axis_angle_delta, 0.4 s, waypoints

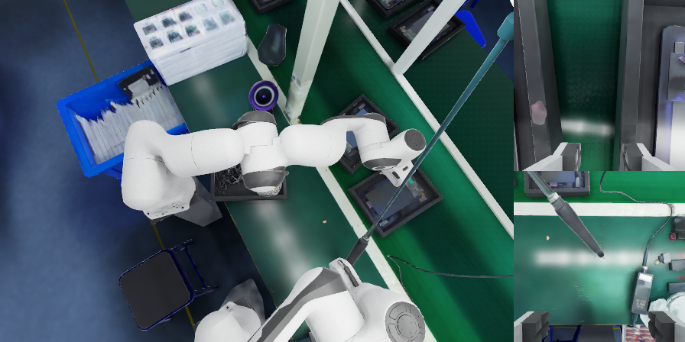R 334 -283 308, 2 -1 -100, 1 -100 1, 78. L 734 -13 49, 4 -1 -100, 12 -99 1, 32. Camera 174 -65 1072, 13 24 -96, 89 -46 0

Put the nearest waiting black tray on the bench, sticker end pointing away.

right position: 0.0 0.0 0.0
left position: 0.7 5.6 0.4; rotation: 0.04 0.31 0.95 7.8; gripper: 3.4
